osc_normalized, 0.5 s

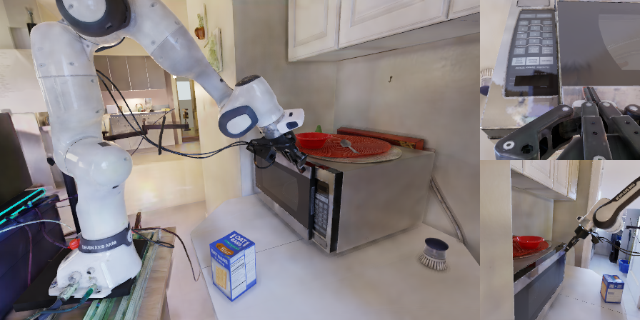R 594 87 289, 54 16 -83, -24 97 3, 0. Camera 287 -615 537, 14 95 -27, 99 -15 -4

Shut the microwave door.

[0.070, 0.017, -0.003, 0.006, 0.006, 0.002, 1.00]
